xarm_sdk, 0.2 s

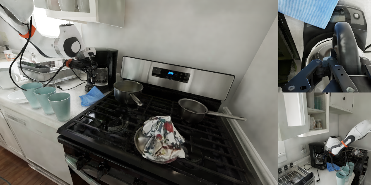R 688 84 127, 43 5 -90, -11 99 1, 32. Camera 149 -575 423, 81 40 -44, 49 -87 11
arm.set_servo_cartesian([688.5, 84.3, 126.9, 179.6, 25.7, -174.0])
arm.set_gripper_position(305)

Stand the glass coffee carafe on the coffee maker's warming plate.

arm.set_gripper_position(457)
